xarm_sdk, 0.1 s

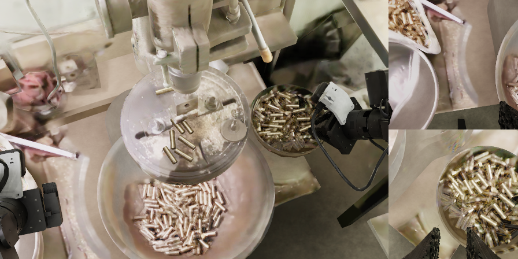R 357 -219 188, 42 47 -77, 69 -72 -6, 25. L 276 358 312, 48 2 -88, 0 -100 -2, 94. Camera 13 120 1042, 42 -9 -90, -21 -98 0
right.set_servo_cartesian([357.3, -219.2, 188.2, -175.4, -39.3, 41.0])
right.set_gripper_position(222)
left.set_servo_cartesian([275.7, 357.8, 311.7, -178.4, -28.8, -0.9])
left.set_gripper_position(850)

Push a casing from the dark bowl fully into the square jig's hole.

right.set_servo_cartesian([381.3, -201.2, 171.2, -178.7, -47.3, 58.3])
right.set_gripper_position(215)
